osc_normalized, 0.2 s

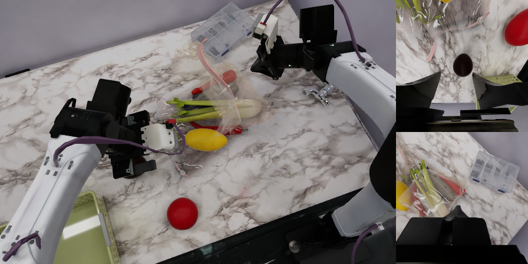R 471 -286 134, 59 56 -58, 70 -71 4, 0. L 357 102 117, 2 -26 -97, -99 15 -6, 88. Camera 143 -10 743, 31 -10 -95, -33 -94 -1

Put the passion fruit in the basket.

[0.000, 0.000, 0.000, 0.000, 0.000, 0.000, 1.00, -0.035, 0.047, -0.041, 0.051, -0.008, -0.015, -0.99]
